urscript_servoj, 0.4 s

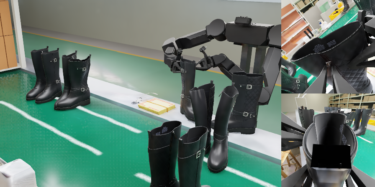R joints -26 63 40 -105 -62 33 2, 508 -189 259, 44 89 -11, 89 -45 -1, 49. L joints 27 2 -60 114 -21 8 -65, 492 -134 286, 87 -46 -19, -49 -71 -51, 9. Torso joints 61. Base. Camera 2012 825 769, -69 -63 -34, -67 74 0
servoj([-0.4590, 1.1038, 0.7041, -1.8289, -1.0843, 0.5713, 0.0351]) # right
rq_move(130) # right
servoj([0.4683, 0.0363, -1.0535, 1.9947, -0.3658, 0.1445, -1.1268]) # left
rq_move(232) # left
set_torso([0.061])
set_base([0.000, 0.000, 0.0000])

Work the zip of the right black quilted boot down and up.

servoj([-0.4644, 1.1145, 0.7065, -1.8323, -1.0912, 0.5694, 0.0555]) # right
rq_move(241) # right
servoj([0.4794, 0.0497, -1.0443, 2.0102, -0.3715, 0.1445, -1.1286]) # left
rq_move(255) # left
set_base([0.000, 0.000, 0.0007])
